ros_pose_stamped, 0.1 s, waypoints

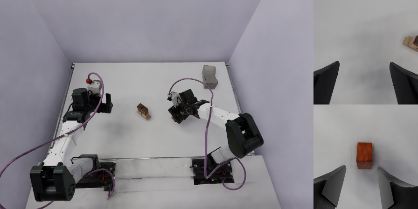R 278 -148 55, 36 37 -85, 71 -71 -1, 55. L 310 263 168, 78 -25 -57, -25 -96 8, 91. Camera -166 18 952, 51 -4 -86, -4 -100 3
right_pose: {position: {x: 0.2778, y: -0.1479, z: 0.0548}, orientation: {x: -0.890, y: -0.369, z: -0.247, w: 0.108}}
right_gripper: {position: 0.0554}
left_pose: {position: {x: 0.3103, y: 0.2631, z: 0.1680}, orientation: {x: 0.882, y: -0.094, z: 0.453, w: 0.094}}
left_gripper: {position: 0.0908}

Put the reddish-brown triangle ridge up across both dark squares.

right_pose: {position: {x: 0.2842, y: -0.1445, z: 0.0627}, orientation: {x: -0.882, y: -0.370, z: -0.268, w: 0.115}}
right_gripper: {position: 0.0557}
left_pose: {position: {x: 0.3105, y: 0.2633, z: 0.1682}, orientation: {x: 0.882, y: -0.094, z: 0.453, w: 0.094}}
